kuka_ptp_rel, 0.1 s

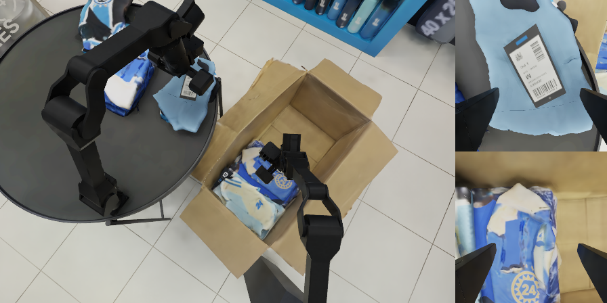R joints 31 160 98 -9 -12 -47, 425 -21 -201, 17 34 -92, 97 -20 10, 86. L joints 1 117 99 -69 0 5, 402 317 104, 6 -1 -100, -7 -100 0, 86. Camera 147 0 753, 21 14 -97, 55 -84 0

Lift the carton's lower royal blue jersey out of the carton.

R: PTP_REL {A1 0.01, A2 3.44, A3 0.50, A4 2.97, A5 0.01, A6 0.09}
L: GRIP(85.9)
